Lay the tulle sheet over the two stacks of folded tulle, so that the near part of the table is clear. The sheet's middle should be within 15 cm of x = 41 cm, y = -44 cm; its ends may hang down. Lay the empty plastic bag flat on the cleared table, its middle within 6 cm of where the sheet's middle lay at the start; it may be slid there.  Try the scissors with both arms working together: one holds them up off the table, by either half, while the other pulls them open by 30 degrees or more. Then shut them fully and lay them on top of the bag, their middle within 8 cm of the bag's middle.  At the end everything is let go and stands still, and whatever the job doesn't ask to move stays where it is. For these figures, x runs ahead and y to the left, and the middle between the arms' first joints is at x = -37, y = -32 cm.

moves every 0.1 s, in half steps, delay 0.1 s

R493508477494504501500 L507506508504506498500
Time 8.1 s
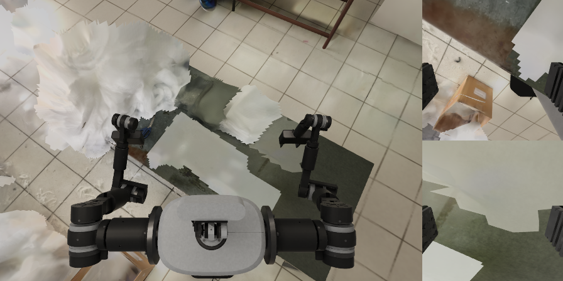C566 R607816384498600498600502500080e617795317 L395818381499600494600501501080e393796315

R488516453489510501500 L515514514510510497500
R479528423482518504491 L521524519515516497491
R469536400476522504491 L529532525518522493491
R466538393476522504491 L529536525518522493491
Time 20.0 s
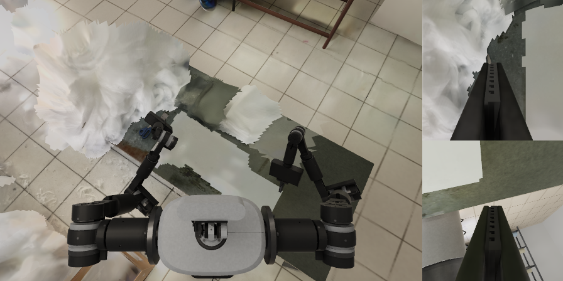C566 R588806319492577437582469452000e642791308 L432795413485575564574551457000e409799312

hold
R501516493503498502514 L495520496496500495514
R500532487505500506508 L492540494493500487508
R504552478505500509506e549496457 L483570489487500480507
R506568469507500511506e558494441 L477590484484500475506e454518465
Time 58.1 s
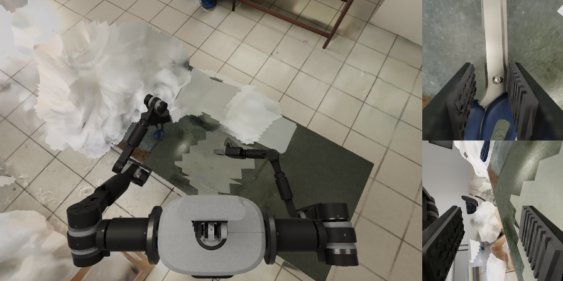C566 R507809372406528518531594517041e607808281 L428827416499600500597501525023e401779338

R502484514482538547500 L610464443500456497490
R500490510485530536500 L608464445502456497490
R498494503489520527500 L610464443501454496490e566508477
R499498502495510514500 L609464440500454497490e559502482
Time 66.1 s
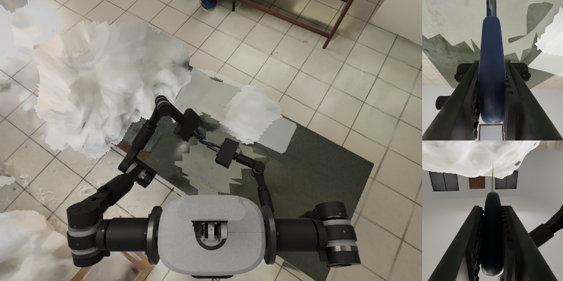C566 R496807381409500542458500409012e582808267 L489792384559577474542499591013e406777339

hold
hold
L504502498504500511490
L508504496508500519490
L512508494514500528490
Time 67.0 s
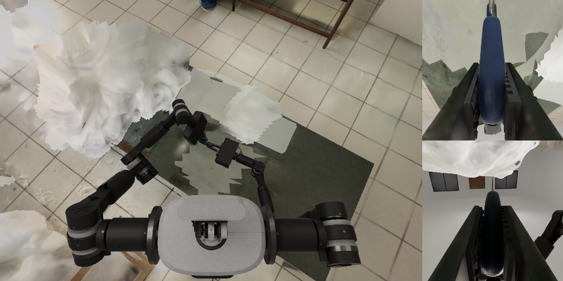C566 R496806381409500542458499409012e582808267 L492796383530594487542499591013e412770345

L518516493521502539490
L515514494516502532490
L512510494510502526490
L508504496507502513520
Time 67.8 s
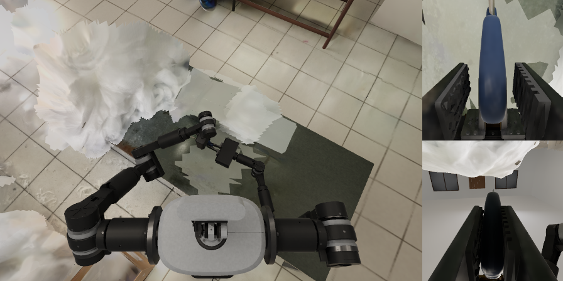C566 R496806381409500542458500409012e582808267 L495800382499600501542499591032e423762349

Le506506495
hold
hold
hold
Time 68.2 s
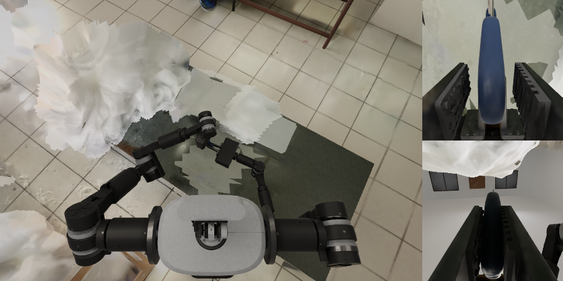C566 R496806381409500542458500409012e582808267 L495800382499600502542499591032e423763348

hold
L477500507500500500505
L453500515500500500505
R500500500503500500490 L444502517500498500506
R500500500507500498490 L447502517500498500505e468520493
R500502500527500488490e519504505 L460504512e482520491
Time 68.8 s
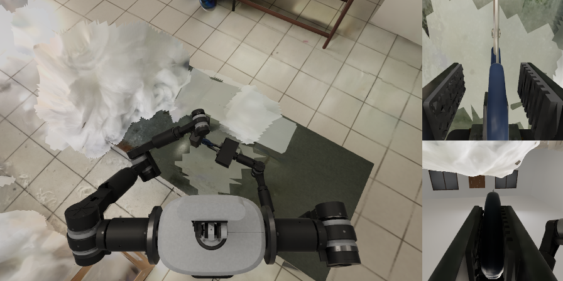C566 R497806381409499542458501409012e582808267 L486800385499600502542499591040e418764349

R500500500546500480490e522504507 L476506504
R500502500563500471490 L488506503
R500500500575500465490 L496506502498498499500
R500500500575500465490 L498506499
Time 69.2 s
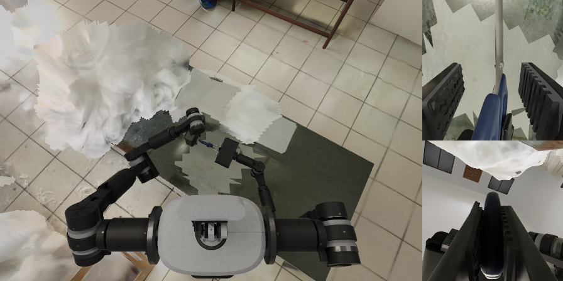C566 R496806381409499542463545419012e585808268 L481801386500600501542499591041e415767347

R500500500577500466490 L500504500
R500500500577500466490 L500506500500498500505
R500500500575500465490 L500506500498498499505e506512492
R500500500563500471490 L500512500e506514489
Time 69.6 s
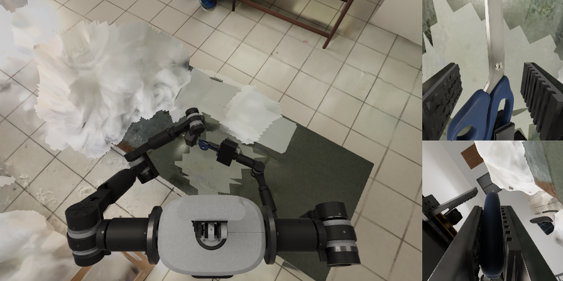C566 R496806381409499541482591463012e587809268 L481801386500600501541499591045e415768347

R500500500551500476490 L501516498
R500500500536500483490 L498522499
R500500500524500488490e491500498 L498528499
R500500500512500494490e491498498 L498518499500498500460
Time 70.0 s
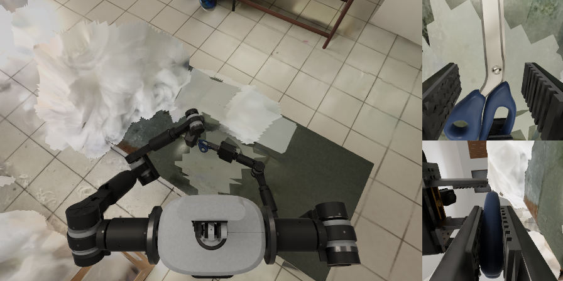C566 R497806381409500541498600497012e588809268 L481805386501600500540500592045e415770345

L498506499500498500460
L500500500500500500472
L500500500500500500476
L500500500500500500476
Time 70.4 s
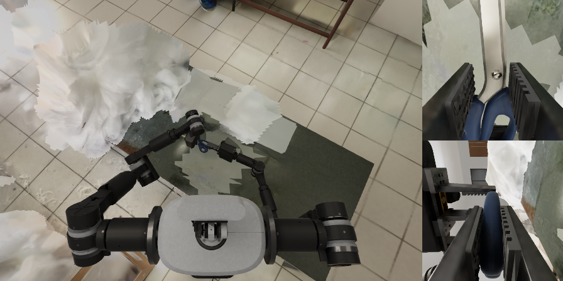C566 R496806381409500541500600500012e587809269 L481807386501600500540499592025e414771345

L500500500500500500476
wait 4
R500500500500500500521
R500500500500500500521
R500500500500500500511
hold
hold
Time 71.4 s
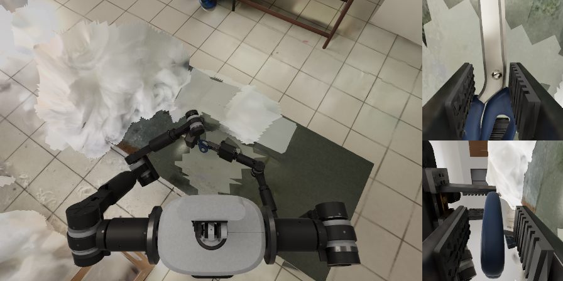C566 R496806381409500541500600500032e587809268 L481807386501600500540499592025e414771345

hold
R512500494
R524500488
R544502479 L504508495
R559504472 L509514492
R567506469 L522532479
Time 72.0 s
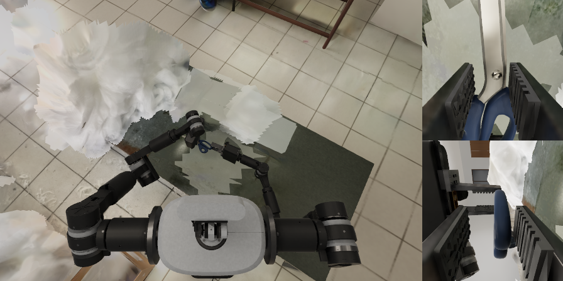C566 R503805378409499542499600501032e592809265 L482808385501600500540499592025e415772344

R571506467 L534548468
R574506466 L543564457e536542457
R577506466 L550572452e543548447
R578508464e537496458 L556576444
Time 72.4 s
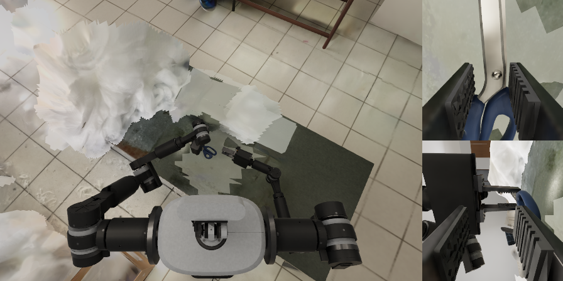C566 R518805372409499542499600501032e602810257 L489818379501600501539499592025e419778338

R577508463e536494457 L553574448
R567506469 L540570458
R559506472 L530566468e531532453
R546504480 L517560481e527530455
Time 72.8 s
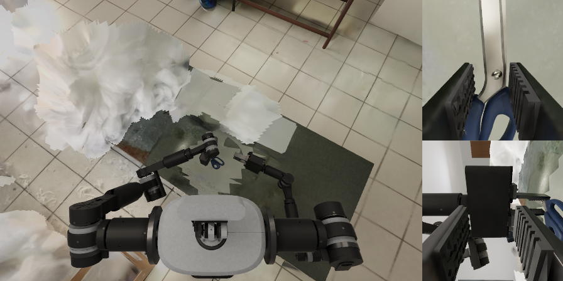C566 R533805365409499542499600500032e609809249 L499833371501600501540499592025e425784330

R535504484 L513554483
R524504488 L503544492
R517504491 L500538497
R509502495 L498528499e509512479
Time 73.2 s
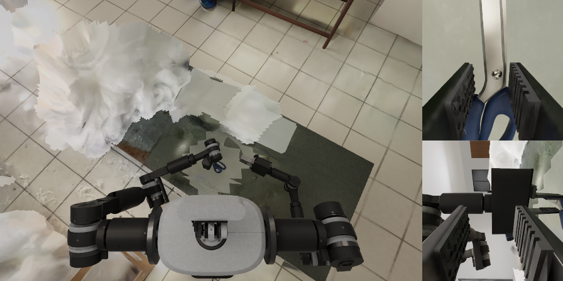C566 R540806362409499542499600500032e614808246 L501844368501600500540499592025e428788324

R504502498 L498520499e512512479
L502516494
L500510497
L500504500
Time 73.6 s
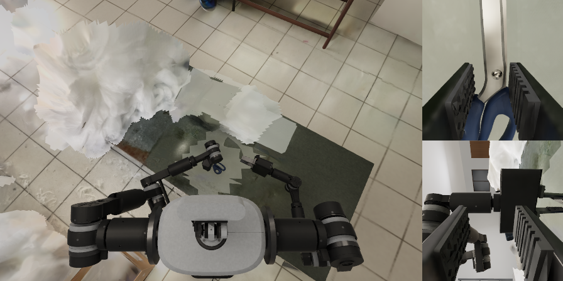C566 R541806361409500542500600500032e615808245 L501848368501600500540499592025e429790321

hold
hold
hold
L500500500500500500518
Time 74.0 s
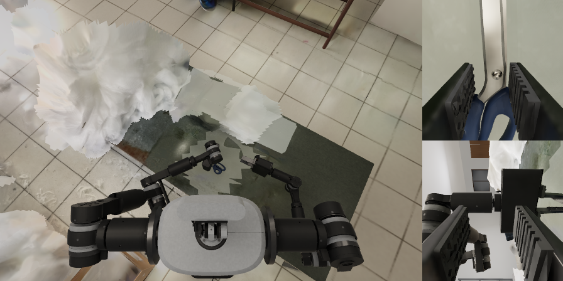C566 R541806361409500542500600500032e615808245 L501848368501600500540500592025e429790321

L500500500500500500518
L500500500500500500511
hold
hold
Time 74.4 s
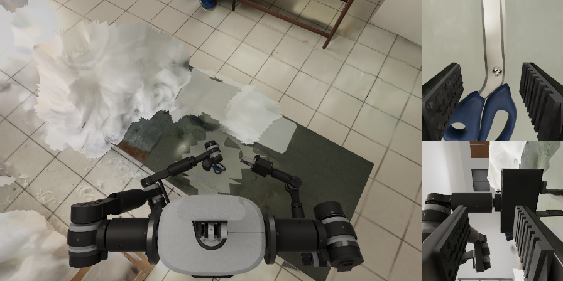C566 R541806361409500542500600500032e615808245 L501848368501600500540500592042e429790321

hold
L500492500
L500482500
L497464500
L493450502
L489442504
L486436505e505494506
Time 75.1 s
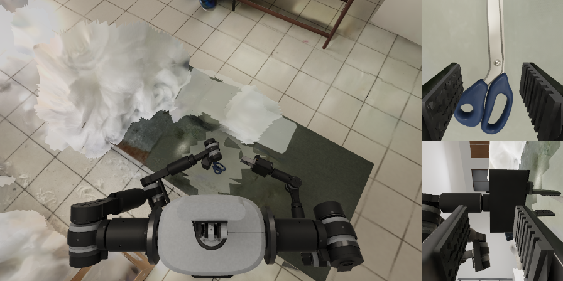C566 R541806361409500542500600500032e615808245 L500840368501600500540500592042e429789322

L485430506e505492509
L484426505
L485438506
L488454506
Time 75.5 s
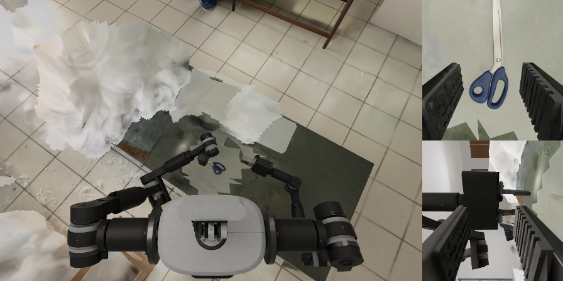C566 R541806361409500542500600500032e615808245 L495826369500600500540500592042e429787324

L495476504
L500494503
hold
hold
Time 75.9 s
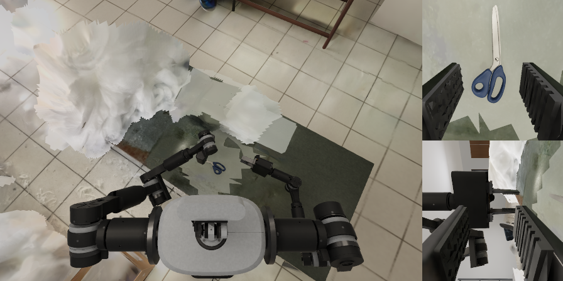C566 R541806361409500542500600500032e615808245 L494822369501600500540499592042e429786326

hold
hold
hold
hold
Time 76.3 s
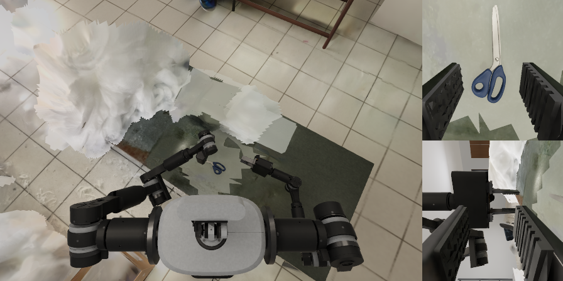C566 R541806361409500542500600500032e615808245 L494822369501600500540499592042e429786326

hold
hold
hold
hold
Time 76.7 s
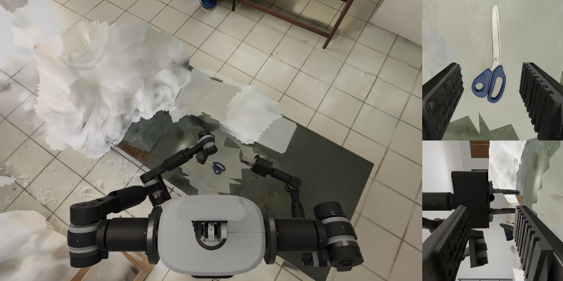C566 R541806361409500542500600500032e615808245 L494822369501600500540499592042e429786326

hold
hold
hold
hold
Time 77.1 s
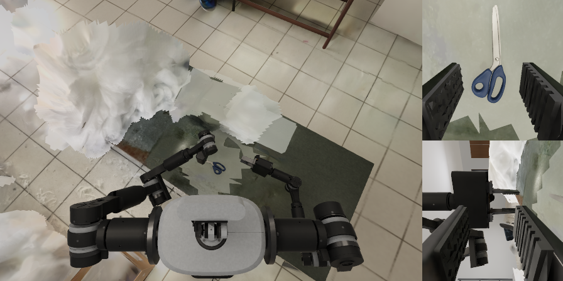C566 R541806361409500542500600500032e615808245 L494822369501600500540499592042e429786326

done
